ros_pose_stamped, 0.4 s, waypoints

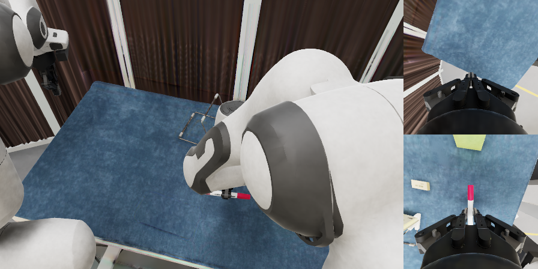R 382 -30 73, -1 0 -100, -99 -15 1, 15. L 513 560 204, 0 1 -100, -88 -48 -1, 1. Camera -99 -95 872, 63 18 -75, 28 -96 0
right_pose: {position: {x: 0.3824, y: -0.0297, z: 0.0727}, orientation: {x: 0.757, y: -0.653, z: -0.006, w: 0.003}}
right_gripper: {position: 0.0152}
left_pose: {position: {x: 0.5135, y: 0.5601, z: 0.2040}, orientation: {x: -0.860, y: 0.511, z: 0.001, w: 0.003}}
left_gripper: {position: 0.0012}

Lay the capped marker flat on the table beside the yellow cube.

right_pose: {position: {x: 0.3919, y: -0.1534, z: 0.1457}, orientation: {x: 0.909, y: -0.416, z: 0.002, w: 0.001}}
right_gripper: {position: 0.0002}
left_pose: {position: {x: 0.5128, y: 0.5601, z: 0.2040}, orientation: {x: -0.860, y: 0.510, z: 0.003, w: 0.002}}
left_gripper: {position: 0.0000}
